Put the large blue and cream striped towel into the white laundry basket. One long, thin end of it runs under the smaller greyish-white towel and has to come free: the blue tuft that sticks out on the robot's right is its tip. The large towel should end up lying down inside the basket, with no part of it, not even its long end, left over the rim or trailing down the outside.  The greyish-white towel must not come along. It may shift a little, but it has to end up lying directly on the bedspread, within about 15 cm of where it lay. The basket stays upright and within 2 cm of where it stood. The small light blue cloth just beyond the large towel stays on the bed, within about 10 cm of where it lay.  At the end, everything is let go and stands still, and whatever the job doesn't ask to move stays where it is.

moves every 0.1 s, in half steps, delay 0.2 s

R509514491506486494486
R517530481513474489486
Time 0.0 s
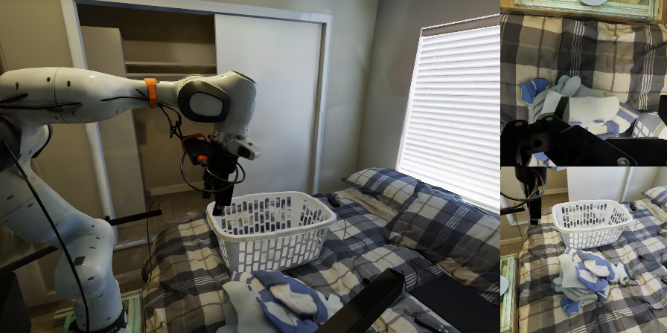C518 R471580406473596500457488590084e375523377

R526544472519462483488
R527550464522458480500
R525550460522456476500
R523550460522454474500
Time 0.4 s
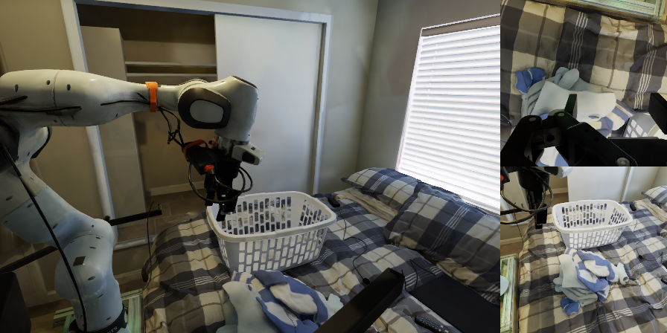C518 R475585403477597504445484582070e374523376

R521548462522452474500
R521548464522452474500
R523550466522452474500
R525550468522452474500
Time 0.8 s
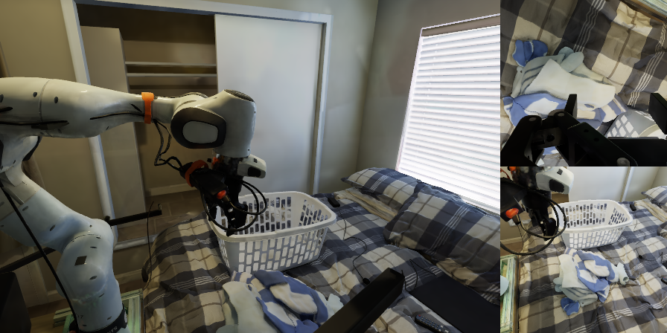C518 R479592398486598512427482565070e371525371

R524550470522452474500
R526550472522452476500
R528550476522452476500
R530552478522452474500
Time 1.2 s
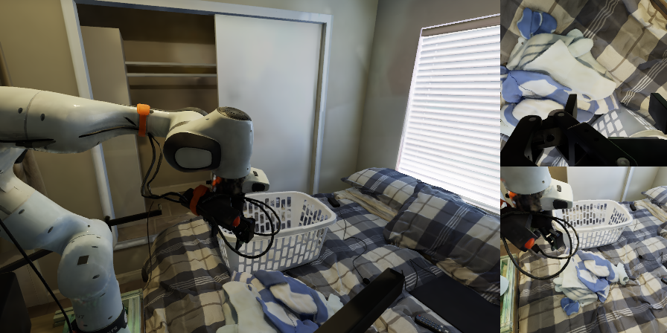C518 R484600393493598521412484545070e370527366

R531552482522452474500
R531552484522452474500
R535558489522452474500
R541564489522454476500
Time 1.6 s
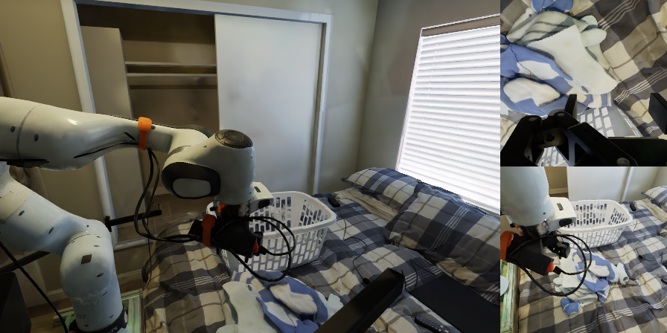C518 R488608390497595531403490522070e372528360

R549572494522454476500
R554578498522456478500
R546560502515466483500
R548560508515468483500
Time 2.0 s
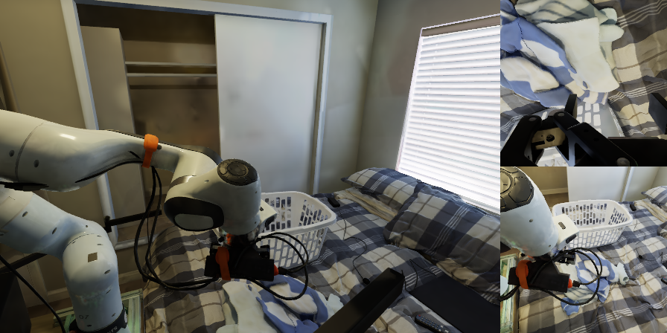C518 R494618388500591540400500499070e377529355

R553562510517466483500
R550552508515472485500
R556558506515470485500
R562562507515468483500
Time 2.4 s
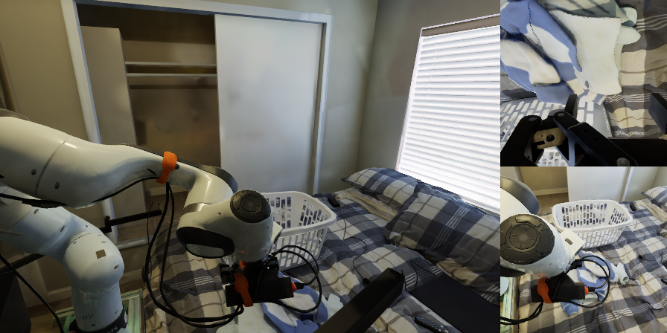C518 R499628389498588548402508483070e387529351

R558554506513472485500
R558558506513472485500
R558554506513472483500
R556552506513472483500
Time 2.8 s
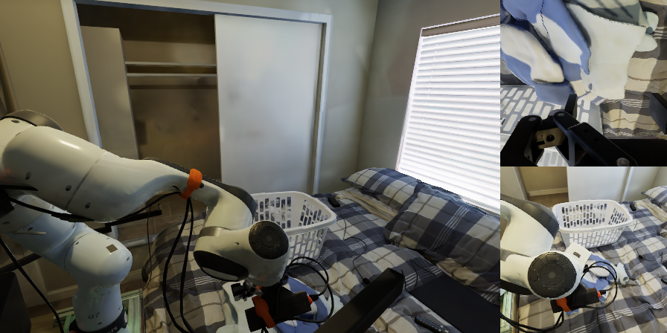C518 R505637391496584554406515470070e400530349

R544534503511480487500
R538526505511484489500
R536520507513486489500
R533520509515486489500
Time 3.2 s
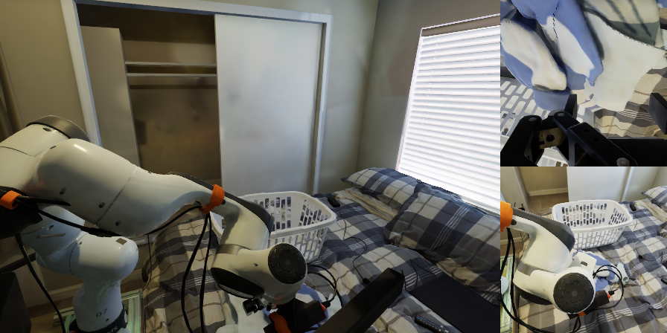C518 R510645391494583556411521459070e410532347

R531518508515488491500
R527516508513490491500
R526516506511490491500
R526516504509490491500
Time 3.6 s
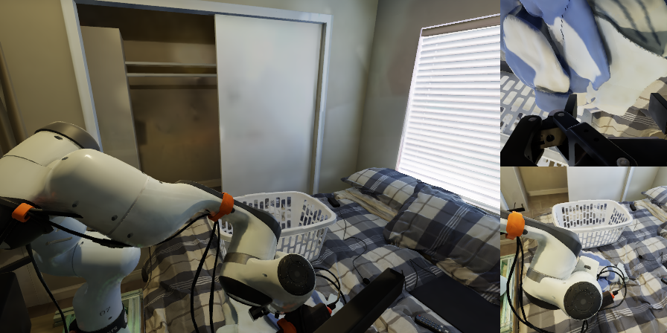C518 R513648392493581559414525455070e414535345

R526516504509490493500
R526516504509490493500
R522512504509492493500
R518508503506494494500
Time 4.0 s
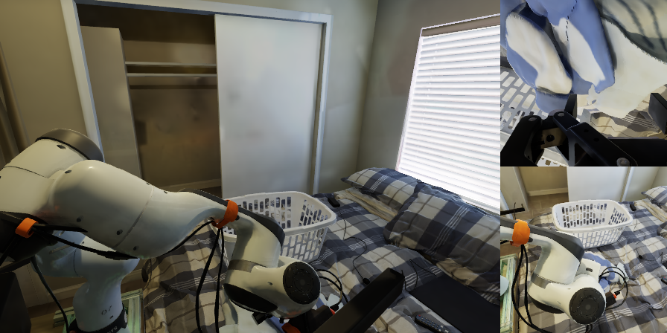C518 R515650393492580560416527453070e417537342

R514504501506496494500
R512504499504496496500
R512502499504498496500
R512502499504498496500
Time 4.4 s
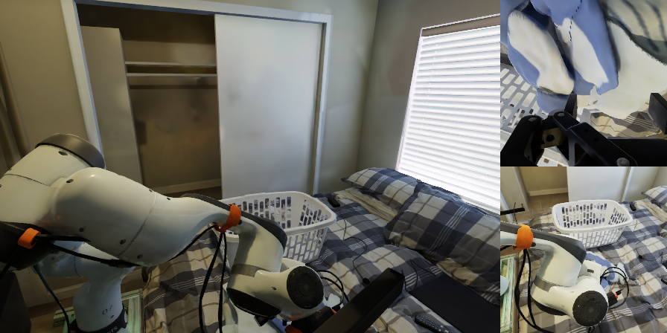C518 R515651393492579561417529452070e418539340

R510502501
R508502501
R504502500
hold
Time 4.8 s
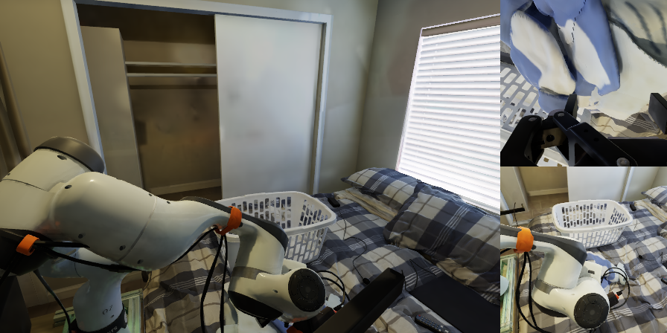C518 R517651393492578562418530452070e418540339

hold
hold
hold
hold
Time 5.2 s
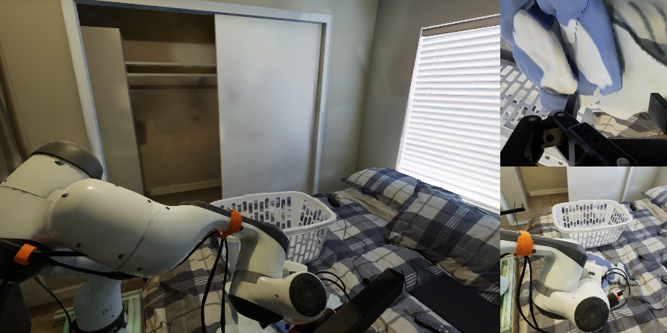C518 R517651393493577563418531452070e419542338

R497524516
R496550532498498500500
R493564540
R490576549
R490578551
R490572547
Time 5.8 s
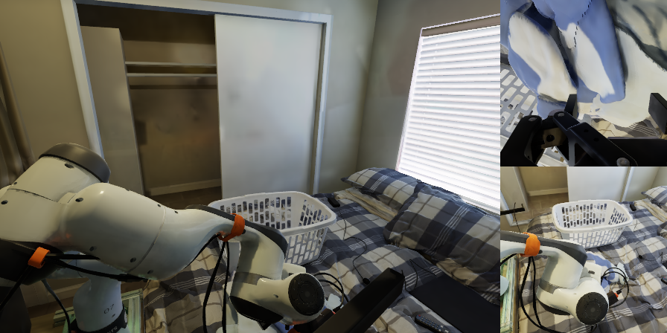C518 R517659397492578562419531450070e423543337

R491562543
R493550538
R494540530
R496526520
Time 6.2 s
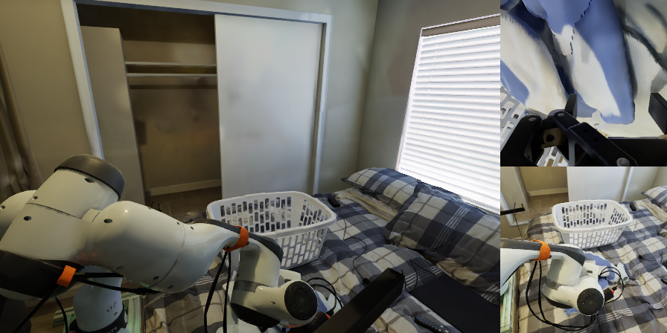C518 R516669404492578562420532449070e429548336

R497522516
R495520512
R495520512
R495518514
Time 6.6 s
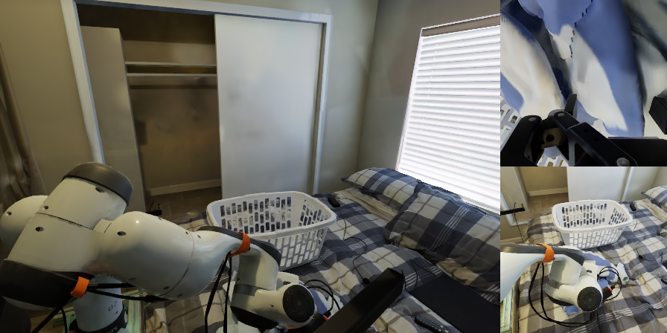C518 R516672407492578562420532449070e432550335

R495518514
R495518514
R495516512
R496512506498504504460
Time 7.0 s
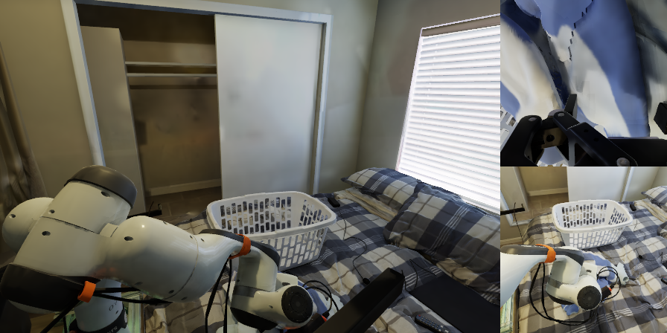C518 R516675409492578563420532449070e433552335

R496508502498504504460
R498504500498504502460
R500502500500504502460
R500500502500504502460
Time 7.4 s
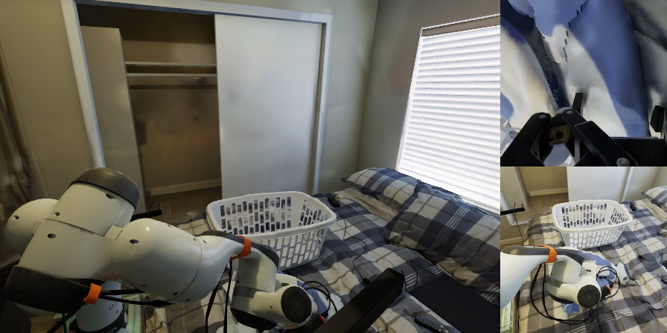C518 R515676410491578562420532449050e434552335

R500500502500504502460
R500500504500504502466
R500498504500502500466
R500498504500502500467
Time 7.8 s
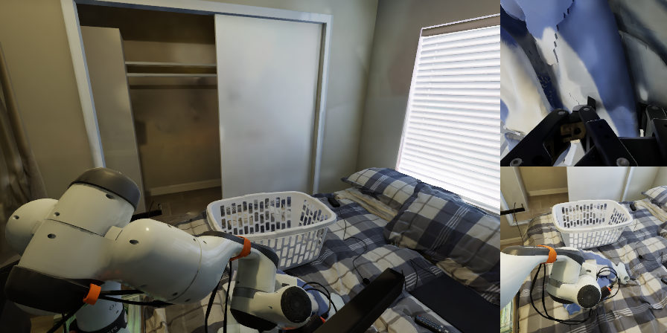C518 R515676409491578562419531450034e434552335

hold
hold
hold
hold
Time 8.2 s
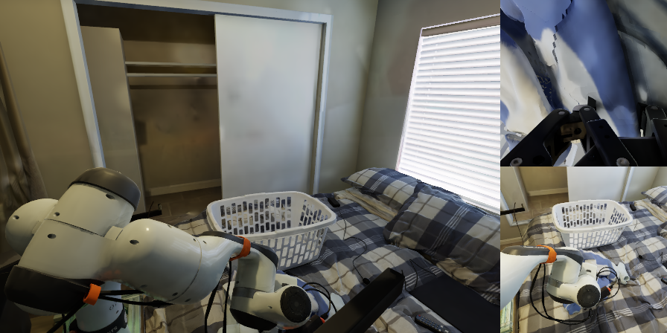C518 R515677410492578562419530450034e434552335

hold
hold
hold
hold
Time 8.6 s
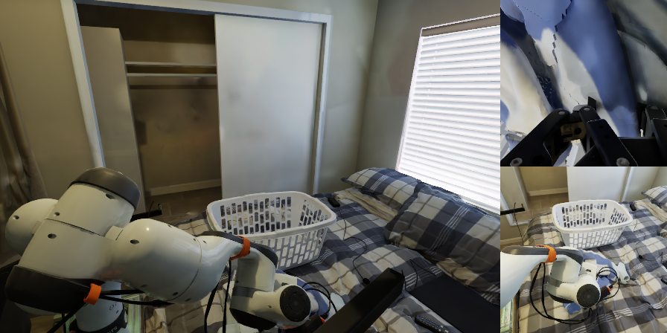C518 R515676410492578562418531451033e434552335

R512456505500502502490
R527416512500504502490
R539378515500508504490
R543360511497508508490
R542354505493510510490
R540354503493510512490
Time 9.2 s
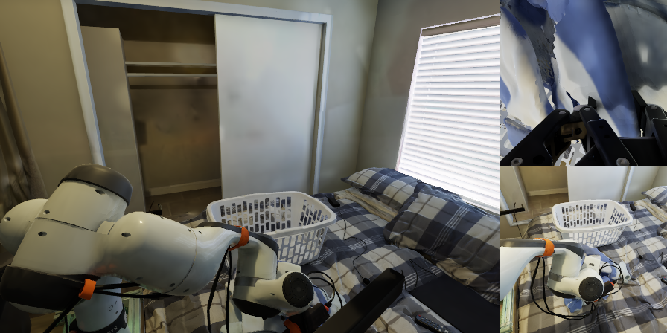C518 R521663414495577563417532454033e431549336

R528356498493512512490
R518358497493512513490
R507362492493526513490
R501366490495536514490
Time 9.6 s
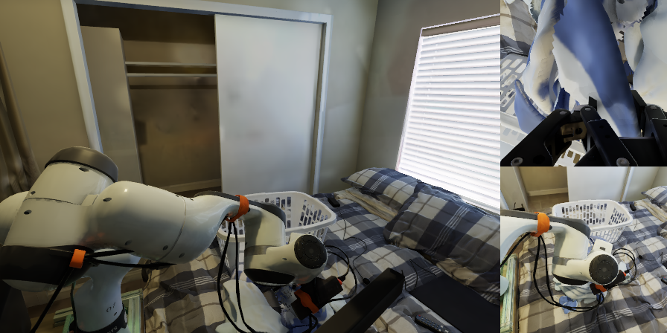C518 R528642416499578563413530461032e425543339

R491370485495546514490
R483376485495550514490
R483382487495552514490
R485386491495554512490
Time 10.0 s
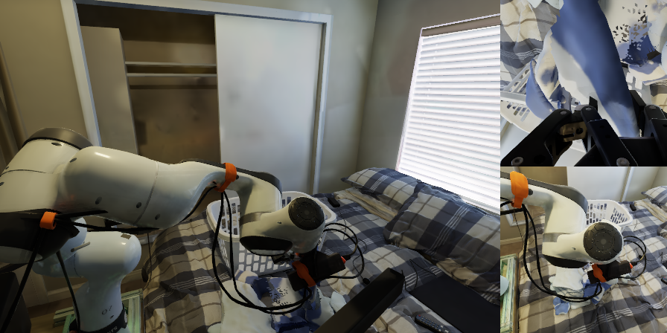C518 R530620414509578562406526480031e413535344

R488404497497554510490
R492420501499556508490
R494442506501556508490
R496456506504556506490
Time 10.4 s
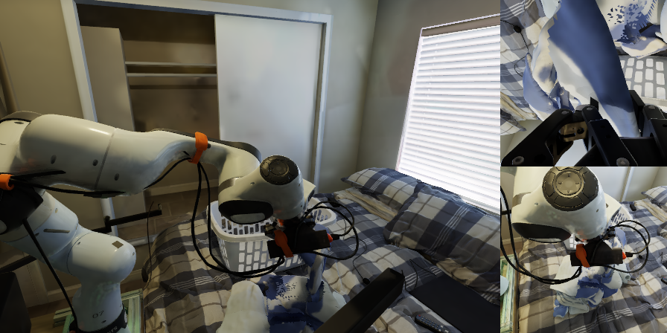C518 R528602412523580555403523507029e399529350

R496464506504556506490
R496466506502554504490
R496468504502554504490
R496466504502554504490
